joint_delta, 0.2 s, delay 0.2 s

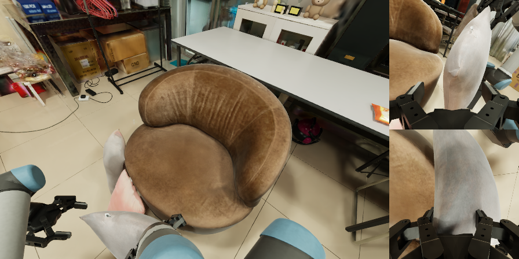R joints -140 -108 93 -96 -91 180, 251 124 718, 29 21 -94, -64 77 -2, 54. L joints -145 -85 95 -32 -143 141, 298 383 619, 0 -97 -22, -93 -8 35, 85. Camera 182 62 1195, 67 -6 -74, 0 -100 8

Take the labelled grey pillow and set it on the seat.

R500500500500500500467 L468440529446480428500
